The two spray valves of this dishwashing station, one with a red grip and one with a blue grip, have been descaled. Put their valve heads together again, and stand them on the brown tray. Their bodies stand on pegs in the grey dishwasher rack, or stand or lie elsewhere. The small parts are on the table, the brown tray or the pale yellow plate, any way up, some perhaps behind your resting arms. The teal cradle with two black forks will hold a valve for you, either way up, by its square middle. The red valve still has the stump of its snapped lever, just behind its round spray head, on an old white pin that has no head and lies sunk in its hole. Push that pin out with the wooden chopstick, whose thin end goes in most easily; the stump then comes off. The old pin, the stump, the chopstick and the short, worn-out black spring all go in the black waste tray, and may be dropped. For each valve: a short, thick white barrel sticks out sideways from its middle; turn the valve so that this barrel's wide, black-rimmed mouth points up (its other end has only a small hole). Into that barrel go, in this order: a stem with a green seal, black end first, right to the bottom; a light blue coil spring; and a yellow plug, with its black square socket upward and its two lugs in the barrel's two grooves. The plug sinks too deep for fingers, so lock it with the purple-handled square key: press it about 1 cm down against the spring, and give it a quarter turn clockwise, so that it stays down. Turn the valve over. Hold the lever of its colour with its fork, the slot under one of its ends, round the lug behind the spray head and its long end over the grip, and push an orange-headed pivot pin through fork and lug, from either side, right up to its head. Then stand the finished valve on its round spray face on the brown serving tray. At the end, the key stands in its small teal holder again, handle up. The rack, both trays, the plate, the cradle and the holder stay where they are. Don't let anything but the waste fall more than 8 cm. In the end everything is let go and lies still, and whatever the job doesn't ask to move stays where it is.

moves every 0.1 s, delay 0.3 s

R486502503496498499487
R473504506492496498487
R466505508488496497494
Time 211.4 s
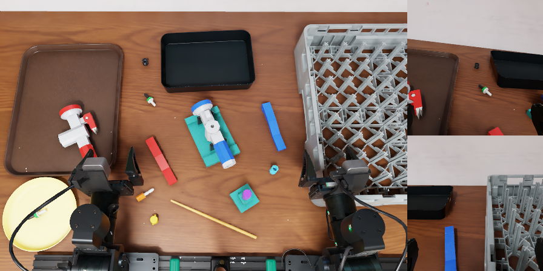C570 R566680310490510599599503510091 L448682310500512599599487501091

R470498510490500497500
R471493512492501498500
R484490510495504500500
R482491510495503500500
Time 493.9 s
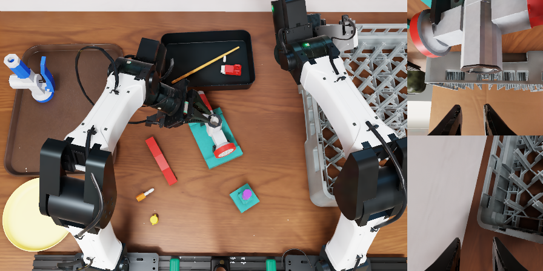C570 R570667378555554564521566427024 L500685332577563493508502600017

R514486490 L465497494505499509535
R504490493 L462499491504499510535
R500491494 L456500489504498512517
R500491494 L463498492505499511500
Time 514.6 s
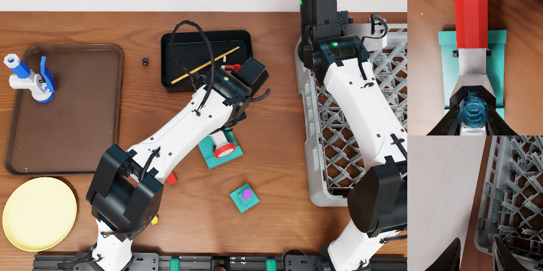C570 R579661374558553562519565427024 L506695333490597523592500540018

L500498499
L500498499
L500498499
L500498499
L500498499
L500498500
L501498500
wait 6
L501498500
L501498501500500500514
L501498501500500500509
L501498502
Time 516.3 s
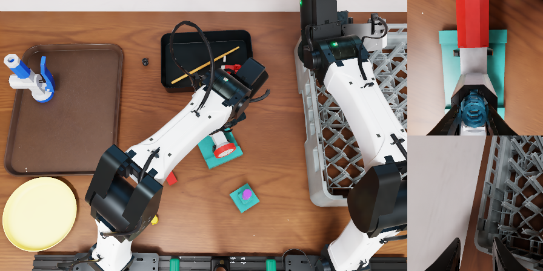C570 R579661374558553562519565427024 L506695333491597523592500540018

L501498502
L501498502
L501498502
L501498502
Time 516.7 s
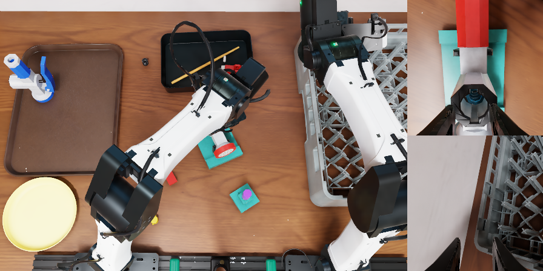C570 R579661374558553562519565427024 L506695333491597523592499540027

L501499502
hold
hold
hold
L500496499
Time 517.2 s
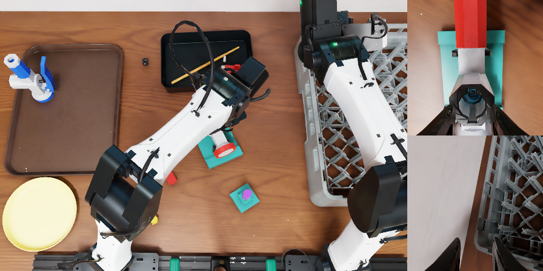C570 R579661374558553562519565427024 L506694333491597523592499540027

L499492499
L501478497
L502466494499501499500
L495474486497507498500
L487489478495513498500
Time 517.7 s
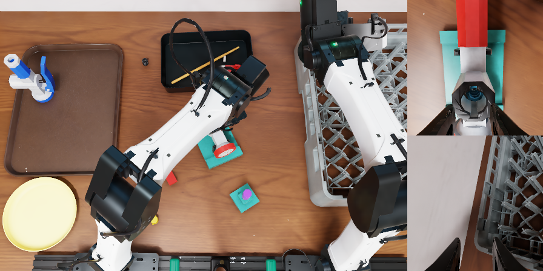C570 R579661374558553562519565427024 L506692332490597522592500540027

L478506467491519501527
L473518461488523503527
L479519472490518503513
L480520475490518502500
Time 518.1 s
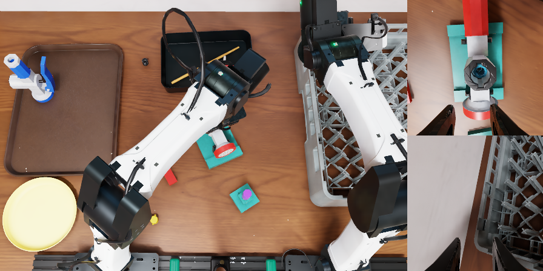C570 R579661374558553562519565427024 L504683328493598521594499534034

L478521472490520502500
L480518476491517502500
L480518475491518501500
L478520471490520501500
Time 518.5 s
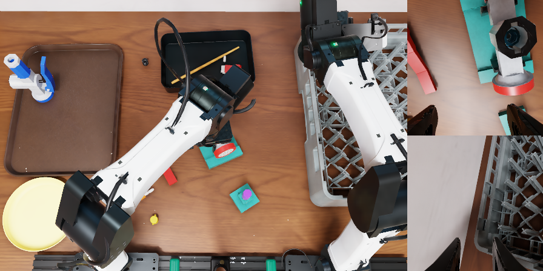C570 R579661374558553562519565427024 L497688316494599511599505515053

L480518474491516502500
L480518474491517501500
L477521470490519501500
L480519474491516501500
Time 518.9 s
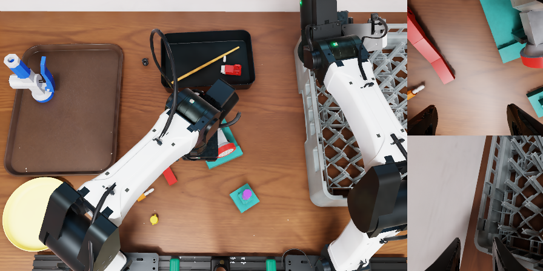C570 R579661374558553562519565427024 L492690309494600505600506500053

L481517472492518500500
L479517468491520499500
L474518461489523499500
L474518460489524499500
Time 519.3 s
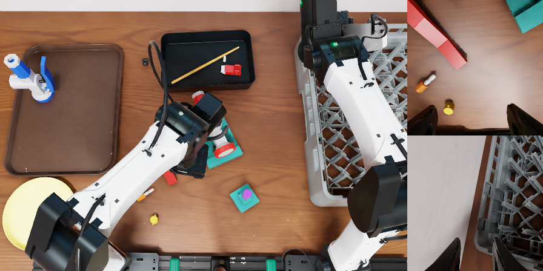C570 R579661374558553562519565427024 L487694301493600498598507484053

L481516471491518499500
L481518471491519500500
L478521469490519501500
L480520472491516501500
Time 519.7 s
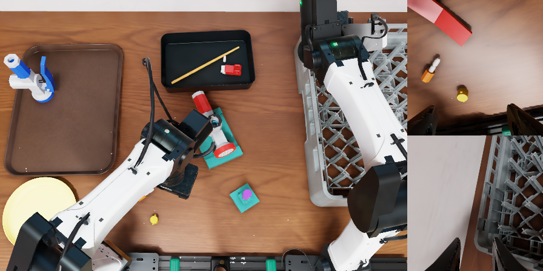C570 R579661374558553562519565427024 L480697291493599492593504464053

L483521477492514502500
L485522480492512502500
L485523481493510503500
L487521484494509503500
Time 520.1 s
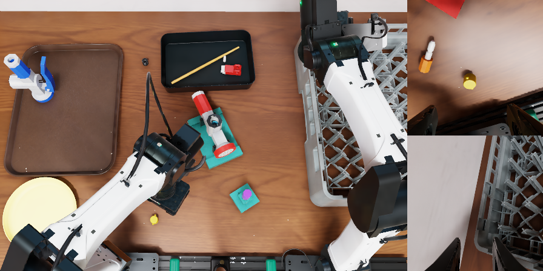C570 R579661374558553562519565427024 L475701283490599486586501448053

L489516487495507502500
L490515490496505502500
L491516491496503502500
L491517491496503503500
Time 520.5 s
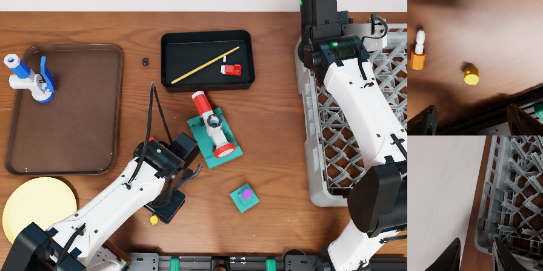C570 R579661374558553562519565427024 L472705280488598483582500443053

L490517491496502503500
L490518491496502504500
L489518490495502504500
L490516490495502504500
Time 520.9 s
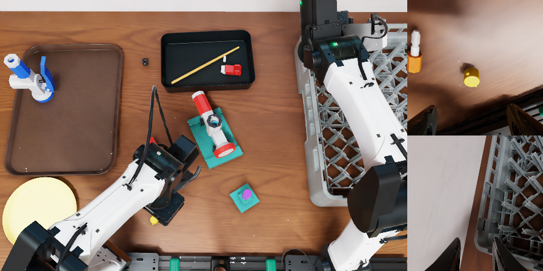C570 R579661374558553562519565427024 L472707279488598483581500441053

L491513491496502504500
L491511492496502503500
L491511492496502503500
L491511492496502503500
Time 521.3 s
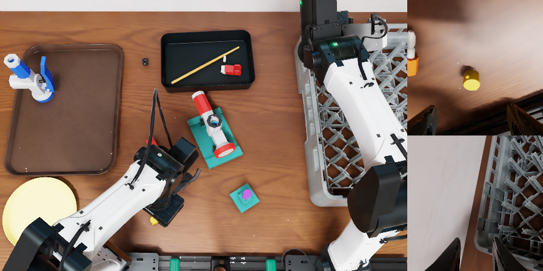C570 R579661374558553562519565427024 L472709279487597482580500441053

L491511492496501503500
L493508494497501503500
L496504498
L498502500
hold
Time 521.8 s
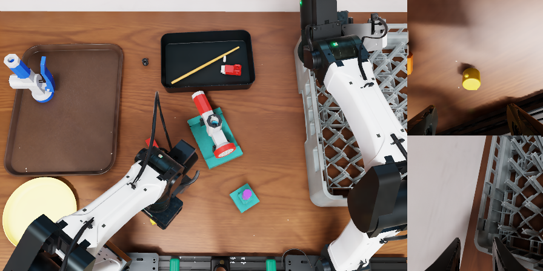C570 R579661374558553562519565427024 L470711277485597479580499440053

hold
hold
hold
hold
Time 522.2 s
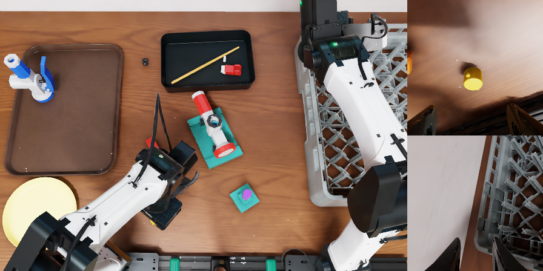C570 R579661374558553562519565427024 L470712277484596479579500439053

L499505498
L498510497501501500500
L497513496
L497513496
L498512497
L498510497
L498508497
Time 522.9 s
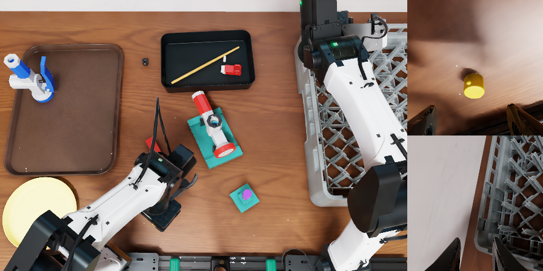C570 R579661374558553562519565427024 L469716276484597480579500439053

L498507497
L499507498500501500500
L499508498
L499506498
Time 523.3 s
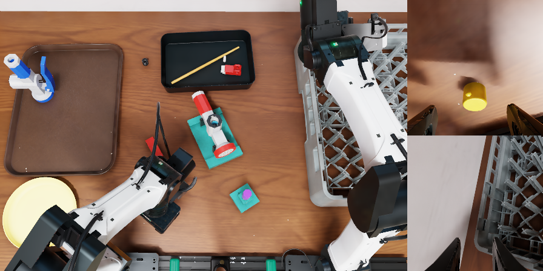C570 R579661374558553562519565427024 L468719275484597480579500439053

L499503498
hold
hold
hold
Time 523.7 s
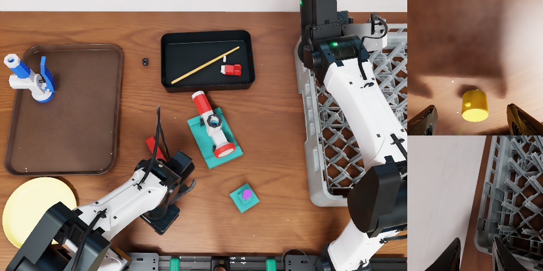C570 R579661374558553562519565427024 L468722275484597480579500439053

L501500500501501500494
L501500500501501500494
L500500500500501500488
L500499500500500500488
L501499500500500500488
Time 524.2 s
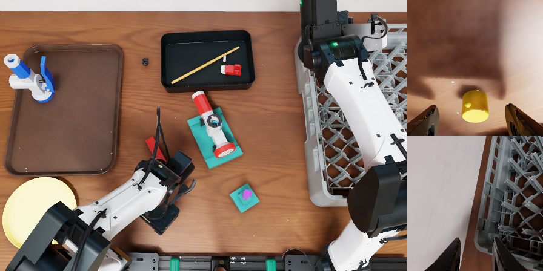C570 R579661374558553562519565427024 L468722275484597480579501439048

L501500500500500500488
L501500501501500500488
L500499500500500500488
L500499500500500500488
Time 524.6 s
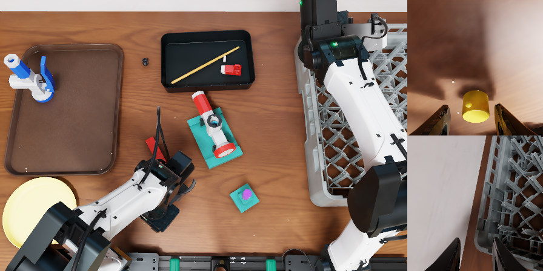C570 R579661374558553562519565427024 L468722275484597480579501438031

L501500500500500500489
L501500501501500499489
L501500500501500499494
L500499500500500500494
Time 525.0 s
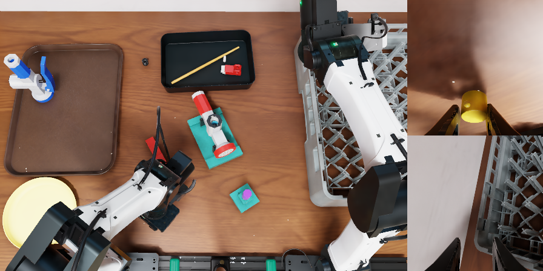C570 R579661374558553562519565427024 L468722275483597480579501438020

L500499500500500500494
L501500500500500500504
hold
hold
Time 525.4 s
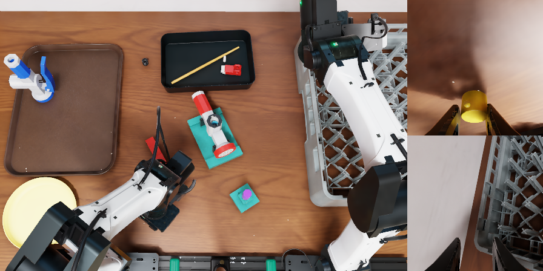C570 R579661374558553562519565427024 L468722275483597480579501438020

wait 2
R497501497500497503530 L504486505501499497500
R494501495500493505530 L507472510503499495500
R493502494499493506513 L510470513504499494500
R488498489499487509500 L519472525507500486500
R482493486500482512500 L522475529507500481500
R477493483500478514500 L525473532508502476500
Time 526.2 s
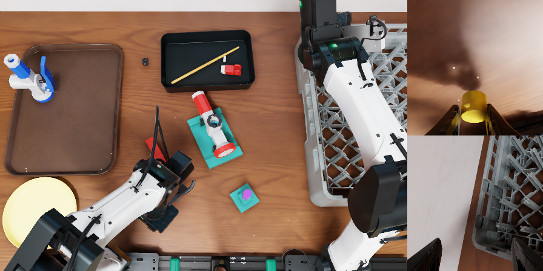C570 R578664374555556562519564426054 L468716276485597482578501438020

R473494483500475515500 L529472533508504473500
R471498483499474515500 L530472533508505472500
R470500483499473516500 L531472533508505472500
R468500483499472516500 L532471533509505471500
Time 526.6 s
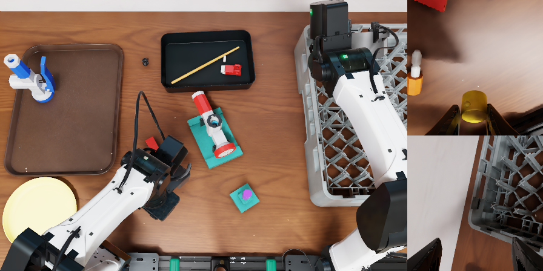C570 R574664369537562569522566428054 L473710284503599490579491439020

R467499482499472516500 L532469533510506471500
R466498482499471516500 L532467532510506470500
R465497481500471516500 L532466532510506470500
R465497480500471517500 L532466532509506470500
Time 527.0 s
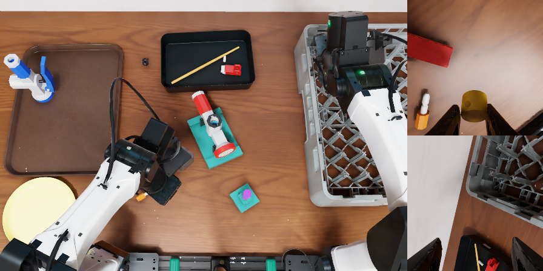C570 R568666364512568572526568431054 L480705294527596498574477436020

R464497478500471517500 L532466532509506470500
R465496478501471517500 L531467531508505470500
R464496476501471517500 L530466530507505470500
R464498476500471517500 L530465529507505470500
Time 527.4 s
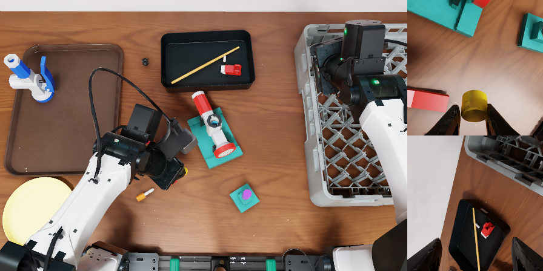C570 R562668360485570569530570435054 L488698304552585507564466431020

R464499476500471518500 L529464529508505470500
R465501476499471518500 L527466526506505470500
R466505475498472518500 L525469523503504470500
R466503477499472518500 L525473519501505471500
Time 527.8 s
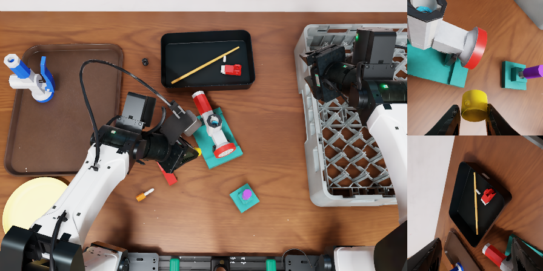C570 R554669355459567562532574441054 L496691314573567513551459425020

R467502477500472518500 L525478514498506472500
R468498479501471519500 L523482512496506473500
R469495481502471520500 L522486511494506473500
R468493484504471520500 L521486511492507474500
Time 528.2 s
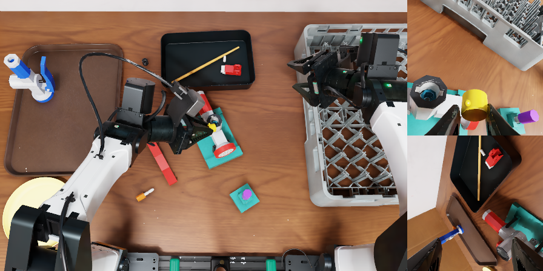C570 R547670350439561550533577446054 L504683324587545518538459417020

R468488487507471521500 L520490509488507476500
R469485484508472522500 L513500501483507485500
R469485482508473523500 L506510495479505494500
R472484481509477521500 L501509494484504498500
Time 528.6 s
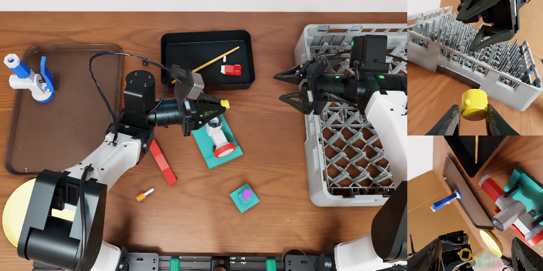C570 R540674345420552529533579448054 L511673334597513520523466409020

R474483483511481518500 L501505494492503499500
R478482486511485515500 L501505495495503499500
R481483489510488513500 L500506495496503500500
R486486494509492511500 L500506496497502500500
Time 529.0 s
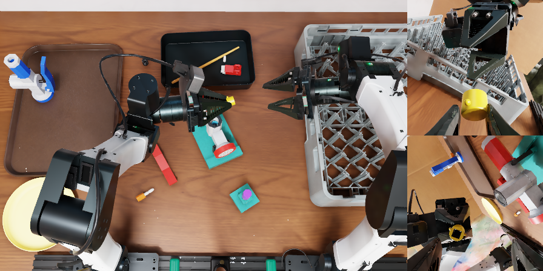C570 R533675339408538508530582451054 L514673334599506516517453413020

R487488497508494509500 L500505498
R486489497506496507500 L500504499
R485490496504497506500
R485492494501498505500
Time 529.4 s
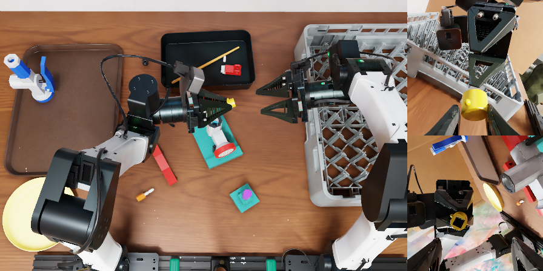C570 R530674336405531501528586458054 L514673333599506513515450415020

R486492491498499505500
R488489490499499504500
R491485490499498504500
R493484491501498504500
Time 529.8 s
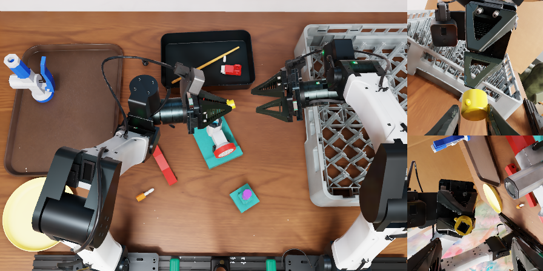C570 R526676336405531500528588462054 L514674333599506513514449415020

R495485493502498504500
R495485493503498504500
R494485494503498504500
R495486494503498504500
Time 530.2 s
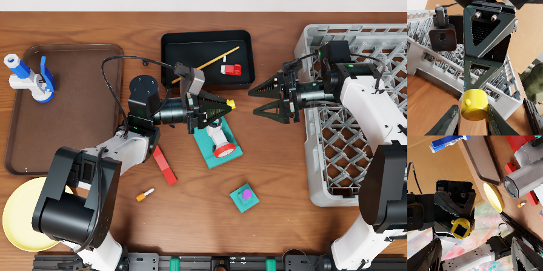C570 R526676336405531500528587459054 L514674333599506513514449415020

R496490495501499504500
R498495497500499503500
R499499498
hold
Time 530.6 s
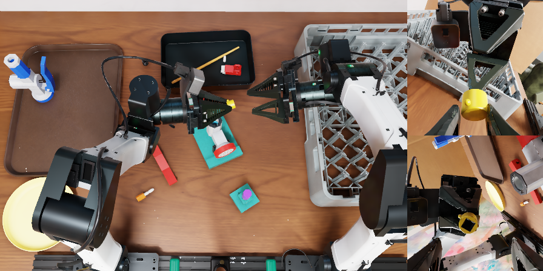C570 R525673335404529499527588462054 L514674333599506513514449415020

hold
R500502500
R500502500
R500502500
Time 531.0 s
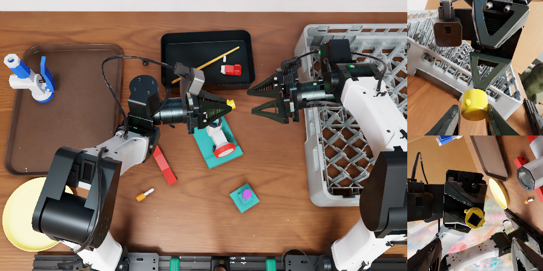C570 R524671334404527499525589462054 L514674333599506513514449415020

R500502501
R500502501
R500502501
R500502501
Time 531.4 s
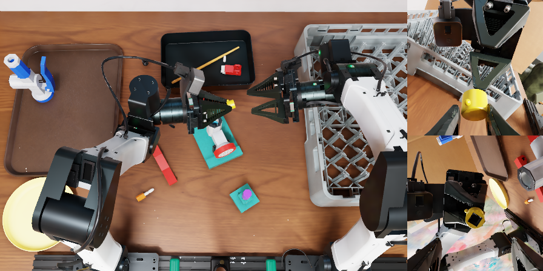C570 R524671334404527499525589462054 L514674333599506513514449415020

R500502501
R500502501
R500502501
R500502501
R500502501
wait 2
R498503500
R494504501
R492504500
R491505498
R492504497497501499500
R492502497497500499500
R492501497
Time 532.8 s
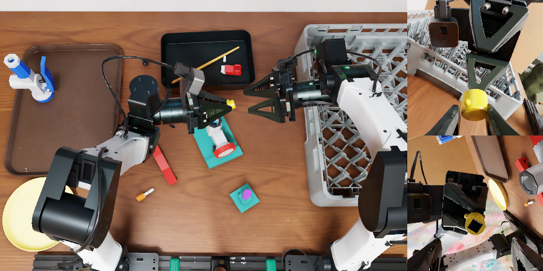C570 R522673335404526498525590464054 L514674333599506513514449415020

R491500498
R492501498499501498500
R493501497498501498500
R495499498
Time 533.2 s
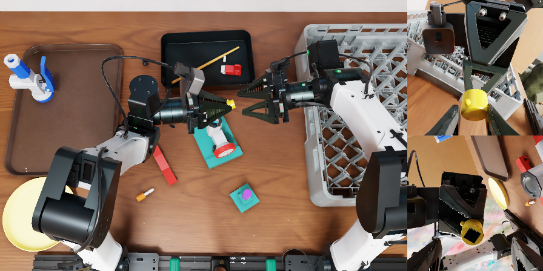C570 R518674335403526497525590464054 L514674333599506513514449415020

R495498498
R495498498
R496497497
R498496497
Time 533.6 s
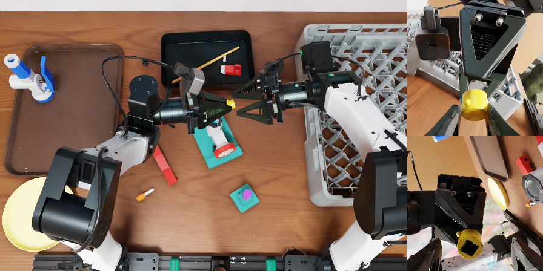C570 R516675334404526496526589463054 L514674333599506513514449415020

R500495498
R501494498
R502493498503501498500
R501493498503501498500
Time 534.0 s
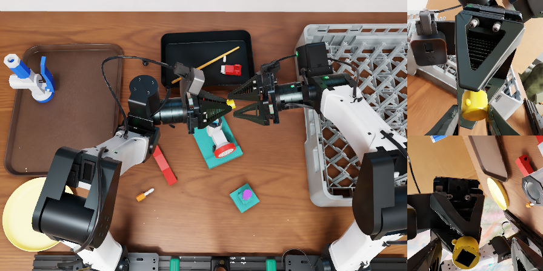C570 R514676334404527495526588461054 L514674333599506513514449415020

R501493499503501499500
R501495499
R501498499
hold
